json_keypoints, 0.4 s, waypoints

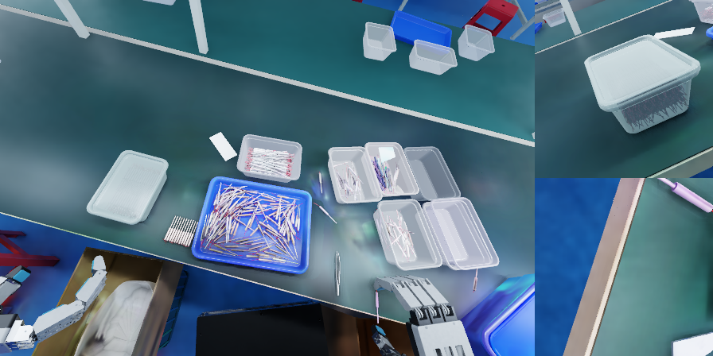R 227 -292 14, 15 6 -99, -84 54 -10, 75, tips -101 -53 143, -122 -145 145, -94 -161 142, -67 -177 139. L 391 472 107, 94 -1 -35, -1 -100 1, 107, tips -104 45 145, -136 173 142, -106 187 141, -75 199 139. Camera 348 62 631, 41 -12 -90, -9 -99 10
{"right": {"points": [208.8, -298.3, 132.6, 266.7, -317.3, 18.8, 187.3, -266.0, 9.5], "thumb": [-101.2, -53.0, 143.1], "index": [-122.5, -144.8, 144.8], "middle": [-94.4, -160.5, 141.8], "ring": [-67.1, -177.1, 139.0]}, "left": {"points": [278.9, 474.3, 148.8, 390.3, 409.1, 107.1, 391.9, 535.9, 105.9], "thumb": [-103.8, 45.4, 144.7], "index": [-136.1, 173.0, 141.6], "middle": [-105.9, 187.3, 140.9], "ring": [-74.7, 199.1, 138.9]}}

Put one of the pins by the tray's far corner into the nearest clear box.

{"right": {"points": [208.7, -298.4, 128.7, 268.3, -318.5, 15.2, 185.6, -265.0, 5.5], "thumb": [-101.3, -53.4, 143.0], "index": [-122.4, -144.7, 144.8], "middle": [-94.3, -160.5, 141.8], "ring": [-67.0, -177.0, 139.0]}, "left": {"points": [278.8, 474.1, 148.6, 390.2, 407.9, 106.9, 391.9, 536.7, 105.7], "thumb": [-103.5, 46.0, 144.5], "index": [-135.9, 172.8, 141.6], "middle": [-105.6, 186.9, 140.9], "ring": [-74.5, 198.8, 138.9]}}
